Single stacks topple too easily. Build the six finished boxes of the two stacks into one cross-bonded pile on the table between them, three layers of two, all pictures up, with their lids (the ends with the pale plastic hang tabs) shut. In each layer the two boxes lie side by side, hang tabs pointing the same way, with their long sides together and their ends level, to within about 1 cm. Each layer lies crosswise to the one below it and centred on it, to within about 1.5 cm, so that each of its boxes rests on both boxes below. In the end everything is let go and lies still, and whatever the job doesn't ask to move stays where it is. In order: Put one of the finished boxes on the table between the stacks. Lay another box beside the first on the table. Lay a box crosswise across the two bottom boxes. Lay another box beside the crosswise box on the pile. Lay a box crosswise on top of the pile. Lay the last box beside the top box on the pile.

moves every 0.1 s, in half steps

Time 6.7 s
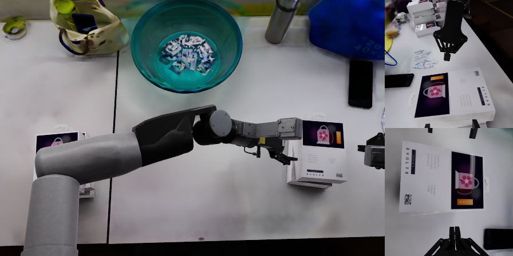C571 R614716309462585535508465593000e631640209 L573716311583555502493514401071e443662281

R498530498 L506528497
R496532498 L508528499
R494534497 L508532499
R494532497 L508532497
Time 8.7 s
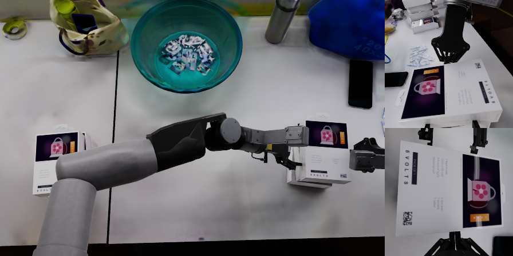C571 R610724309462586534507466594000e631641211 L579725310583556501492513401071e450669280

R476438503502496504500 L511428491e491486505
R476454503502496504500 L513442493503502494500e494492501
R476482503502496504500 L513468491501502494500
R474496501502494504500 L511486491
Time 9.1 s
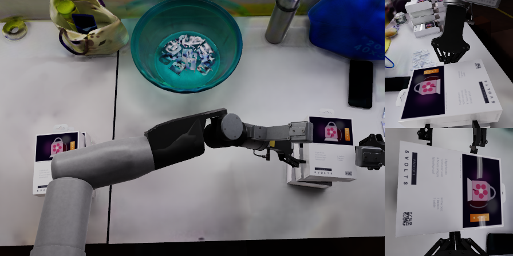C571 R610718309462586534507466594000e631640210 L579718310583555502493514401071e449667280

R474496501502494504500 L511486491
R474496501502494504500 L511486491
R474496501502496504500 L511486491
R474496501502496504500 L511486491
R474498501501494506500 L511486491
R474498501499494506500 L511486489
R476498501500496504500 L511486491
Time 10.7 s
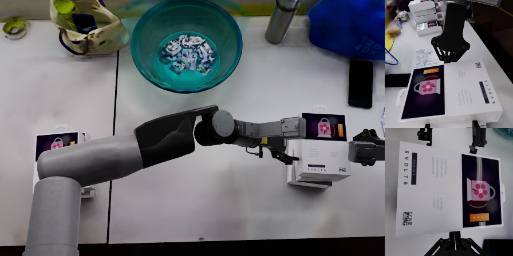C571 R604713311461586534505466594000e631641210 L573714311583556503495514401071e443665281

R440482512502488504500 L482470498500496496500
R443488508500488502500 L485476494500496496500
R443488508502488502500 L484474496500496496500
R443488508502488504500 L484474496500496496500
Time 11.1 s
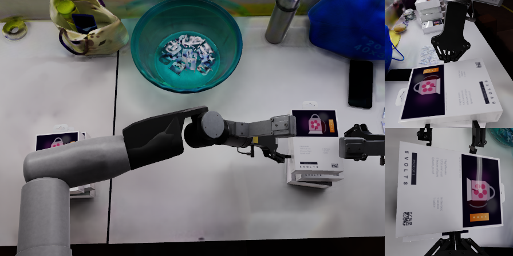C571 R598711313461586532501466594000e632642213 L567712312582557507499513401071e437664280

R449490507500490504500 L490474497
R449496507500488504500 L490480497500496496500
R445502506502486504500 L486486495500494498500
R443504506500484502500 L485490494500492496500
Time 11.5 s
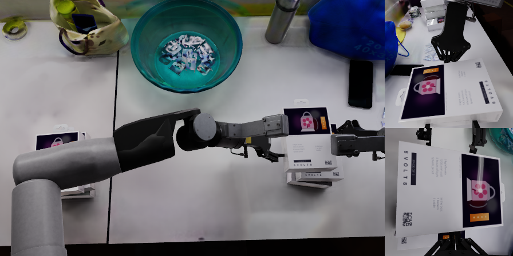C571 R593711315460586531497466594000e632645216 L562712313581557511504514401071e432664279

R443504506500484502500 L484490496500492496500
R443502508500484504500 L484492498500492498500
R449504505500486504500 L490488497502494496500
R449504505500486504500 L490488497502492496500
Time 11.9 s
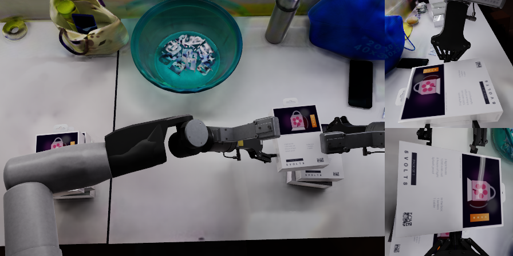C571 R588712317459587528491466593000e631648221 L557713313580558516510514401071e427665277

R447504504500484504500 L488488497500492496500
R445504506500484502500 L486488499500492496500
R445504506500484502500 L486490501500490496500
R445504506500484504500 L486490501500490498500
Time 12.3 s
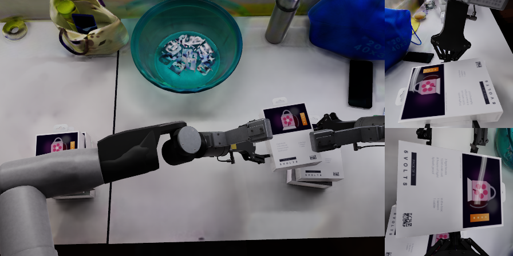C571 R583713320458587525484466593000e631651226 L552715313578559522517514402071e423667275

R449504505500486504500 L490488499502492498500
R449504503500484504500 L490486501502492496500
R447504502500484504500 L488488501500490496500
R445504504500484502500 L486490501500488496500
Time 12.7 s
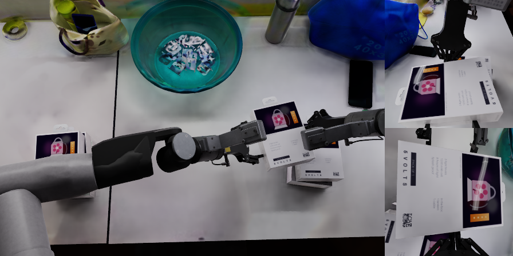C571 R578714322457588523478465591000e629653230 L548716313575560527524514404071e420668273

R445506504500482502500 L488490503502488496500
R445506504500482504500 L486490503502490498500
R450504501500484504500 L490488503502492496500
R452504499500486502500 L492486503502490496500
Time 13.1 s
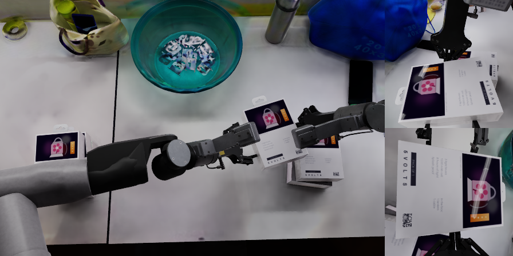C571 R572715324457588520471465589000e628656236 L543717313572561533531514406071e417670271

R450506501498484502500 L490488503500490496500
R448508500498484502500 L487488505502490496500
R445506502500484504500e488498533 L485490506502488498500
R448506500500482504500e488494533 L485490504502488498500
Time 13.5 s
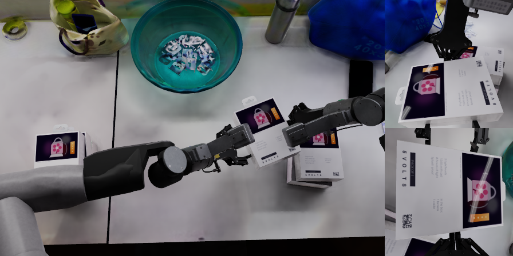C571 R567717326456588517464465587000e626657241 L539718313569562538538514409071e415672269

R452502499498484502500 L491486507502490496500
R454508499498484502500 L491492507502490496500
R454516499500484502500 L491496507502488496500
R452520497500484502500 L491500505502488496500
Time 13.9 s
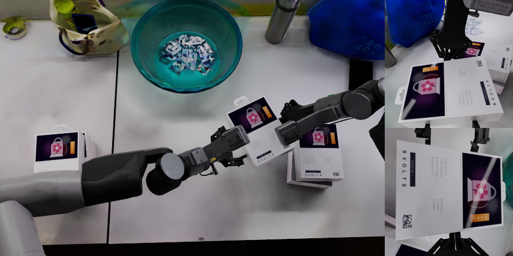C571 R563719329456589515458465583000e624658246 L535720313565562543545514412071e414674267

R452518495498484502500 L491500507502488498500
R452520495498484502500e485496531 L491500507500488498500
R458518496498486502500e487490527 L493496507502490496500
R460516494498484502500 L497498508502490496500
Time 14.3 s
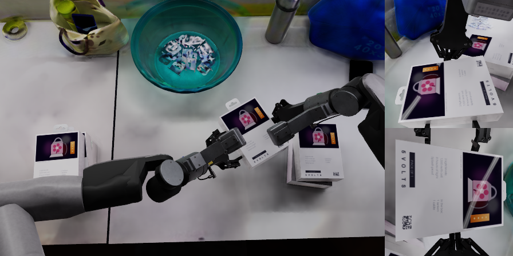C571 R558722330456589512452465580000e621658250 L532724313561564547551514415071e414677266

R460518496500484504500 L497502510502488496500
R460526494500484502500 L499506510502488496500
R463530492498486502500 L499506508502490496500
R463530492496486502500 L497508508502488498500
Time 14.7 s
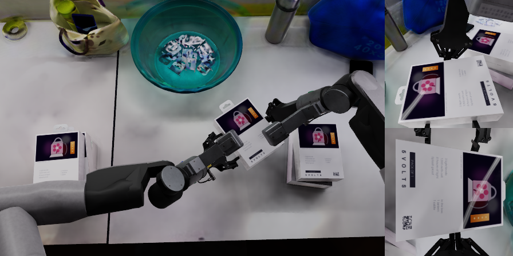C571 R555726332456589510446464576000e619659254 L530728313557564551557514419071e414680264

R463526490496486502500e483494524 L499508508502488498500
R465528488498486502500e486492523 L499510508502490496500
R465526490498486502500 L499510510502490496500
R463528492498484502500 L497512512504490498500
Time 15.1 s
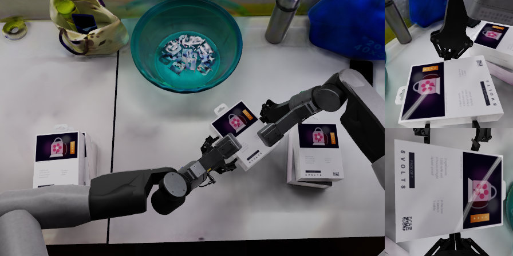C571 R552731333456589508441465573000e616658258 L529732312553565555562514423071e415683263

R465530490498484502500 L499512512504490498500
R465532488498486502500 L499514510502490498500
R467530488498488502500 L499510510502490498500
R465530486498488502500 L499510512502490498500
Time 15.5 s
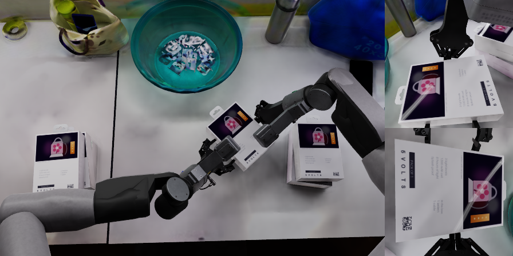C571 R550735334456590506437465569000e613660260 L528737312549566557566514426071e417686261

R467530486498488502500e484500518 L499512512502492496500
R467530484496488504500e484498518 L499512512504492496500
R467524486496490504500 L499508514504492498500
R467522486498490502500 L499504514504494498500
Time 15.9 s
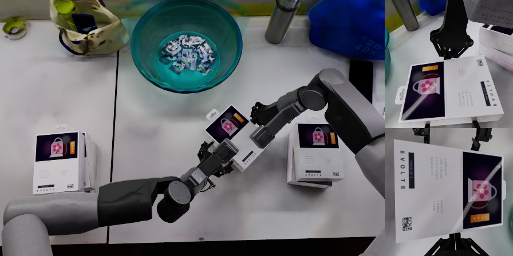C571 R548741335457590505435465567000e611660264 L526742312546566559570514430071e418689260

R469522485498490502500 L501502514504494496500
R470522483496490504500 L501502512502494496500
R472520483496490504500 L501500512502494498500
R474514483498492502500 L503494514504496498500
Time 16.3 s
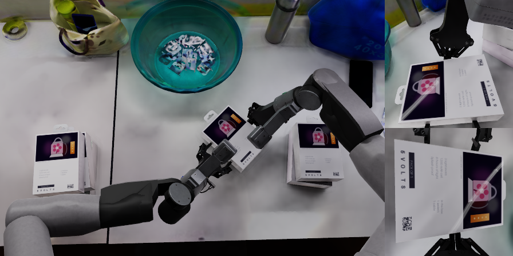C571 R546743336457590504433465565000e609661265 L526745312545567560571514431071e418690259

R478516482498494502500 L504494515504498496500
R478518482496494504500 L505496513504498496500
R476518479496494504500 L505498513
R478516482496494504500 L505496513
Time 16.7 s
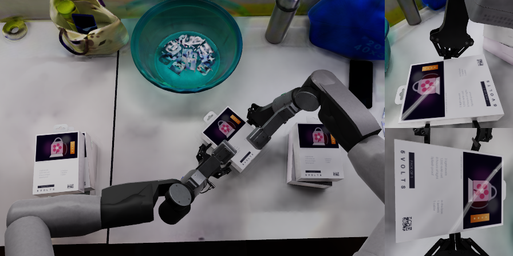C571 R546745336457590504432465565000e608662265 L525747312544566560572514432071e419690259

R478516482496494504500 L505494513
R478514480496494502500 L505492513
R478514480498494502500 L507492513
R478514482498494504500 L506492515
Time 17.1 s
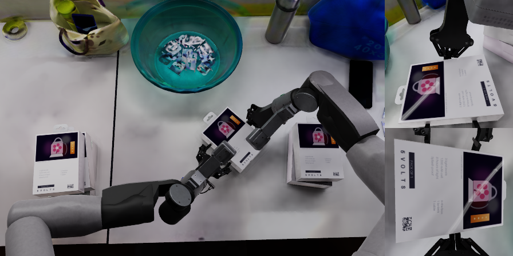C571 R546746336457590504432465565000e608662266 L525748312544566560572514432071e419691259

R478516480496496504500 L507494513
R478516480496496504500 L507494513504498496500
R478516480496494504500 L505494513504498496500
R478514480496494502500 L507490513504500496500
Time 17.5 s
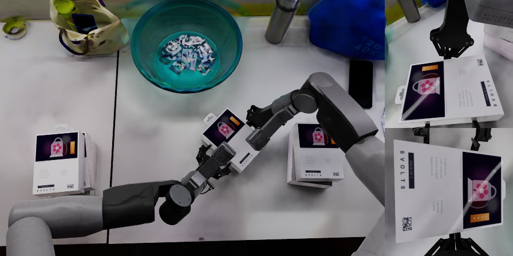C571 R546748336456590504433465565000e608663266 L525750312544567560572514432071e419691258

R478514482498494502500 L506490515
R476514481498494504500 L504492515504498496500
R476514479496494504500 L504494515
R478514480496494504500 L507492513
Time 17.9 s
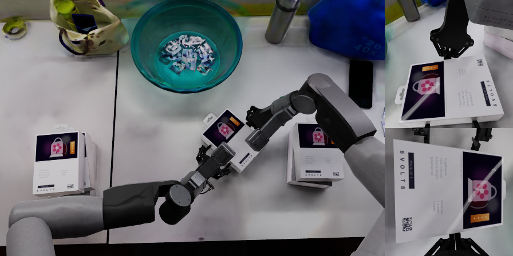C571 R546750336457590504433465565000e607664266 L525751312545566560572514432071e419692258

R478510480496494504500 L507488513
R476508479496494504500 L505488513
R476508479496494502500 L505488513
R476508479496494502500 L505488513
R476506479498492504500 L505486513
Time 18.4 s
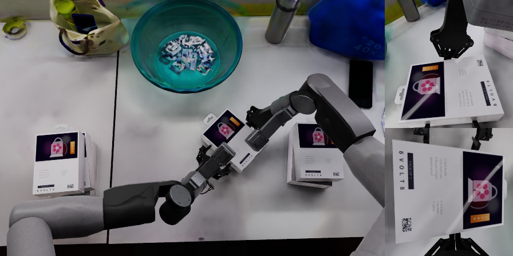C571 R546750336457590504433465565000e607664266 L526751312545566560572514432071e419692258

R476506479498492504500 L505486513
R476506479496494504500 L505486513
R476506479496494504500 L505486513
R484504484498496502500 L503490510
R489502491 L501494508502500498500
R496500498500498502500 L498496504
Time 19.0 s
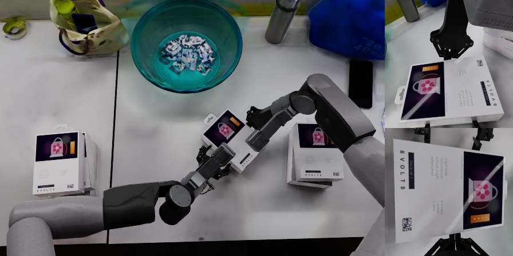C571 R547750336457590504432465565000e607664266 L526751312545566560572514432071e419692258

R502498504 L494498499500500500500
R507492509 L491490493
R513486513 L487484487
R508464515 L489464489
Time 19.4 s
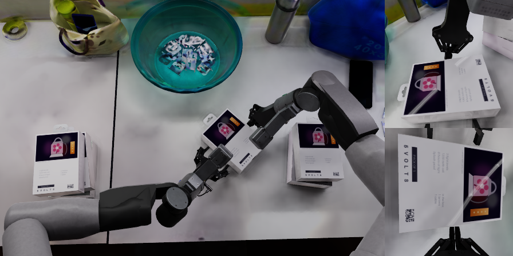C571 R549748337456590503432465565000e607663266 L524749310545566560572513432071e417691258

R506446515 L489446491
R504428515 L494426495
R503420510 L496420498
R501444508 L500448502
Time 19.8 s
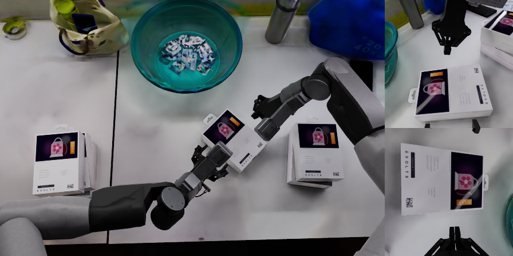C571 R550735339456590503432465564000e608659266 L522737309545566560572513432071e414688258

R499472506 L500478504
R500490500
R498490500e502480502
R498490500e502478502
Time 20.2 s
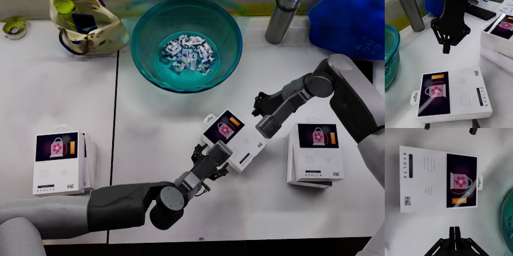C571 R550733339456590503432464564000e609656266 L522735309545566560572513432071e414687258

R502490500
R500490502
R500492500
R498492500
